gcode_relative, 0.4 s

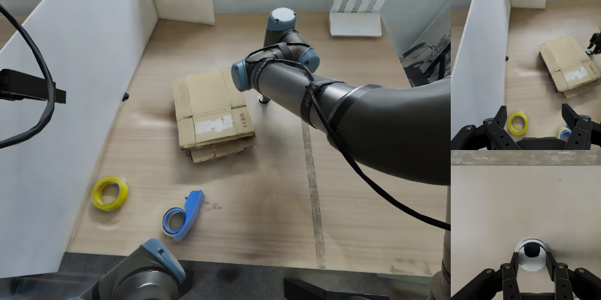R 726 -75 21, 0 0 -100, -100 -2 0, 46. L 373 361 414, 48 1 -88, -2 -100 -2, 88. Camera 155 15 677, 44 7 -89, 7 -100 -5

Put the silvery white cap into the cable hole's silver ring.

T1 G91 G1 X-0.1 Y0.5 Z-3.9 A0.0 B0.0 C0.0 S44.1
